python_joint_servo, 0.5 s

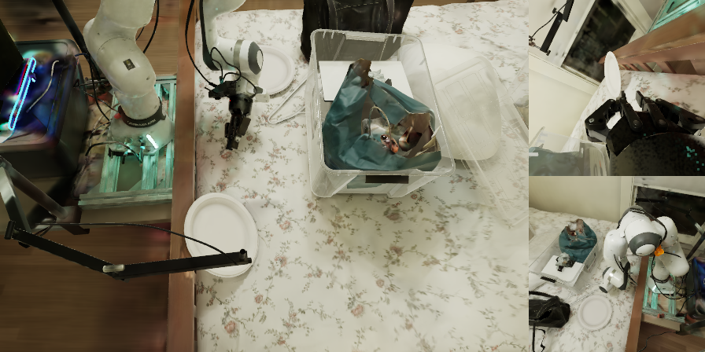R joints 32 31 -9 -145 -48 107 48, 264 -98 110, -26 -92 -28, -50 38 -78, 30. Camera 310 -715 1068, 4 46 -89, 100 -8 1
arm.servo_j([0.561, 0.533, -0.160, -2.535, -0.834, 1.865, 0.841])
arm.gripper.move(0.030)

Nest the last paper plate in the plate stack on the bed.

arm.servo_j([0.454, 0.708, -0.302, -2.526, -1.044, 1.976, 0.836])
